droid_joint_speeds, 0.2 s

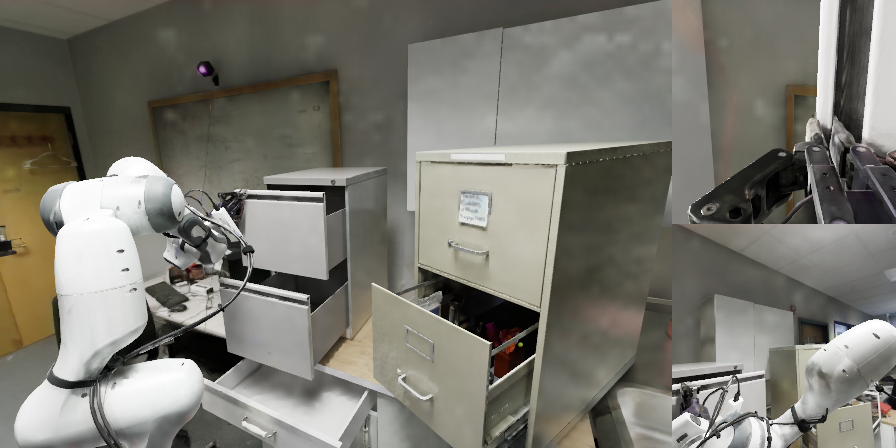R joints 49 11 -6 -113 -141 104 58, 638 387 639, 86 -2 50, 50 6 -86, 13. Camera -171 -547 806, 81 53 -24, 54 -84 -4

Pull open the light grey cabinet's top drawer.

[0.11, -0.33, 0.13, -0.43, 0.13, -0.22, -0.08, 1.00]
